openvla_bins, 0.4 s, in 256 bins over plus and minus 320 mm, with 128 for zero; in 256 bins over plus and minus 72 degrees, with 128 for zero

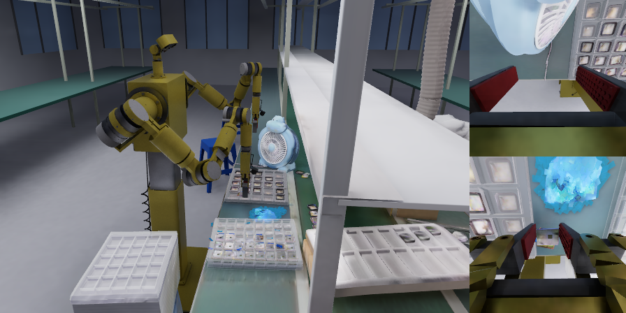R 48 158 1546, 0 94 34, -11 34 -93, 36. L 116 -148 1990, -2 94 34, -12 34 -93, 83. Camera 761, 0 -94 -34

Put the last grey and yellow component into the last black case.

133 120 125 128 128 128 98 128 128 128 128 128 128 255
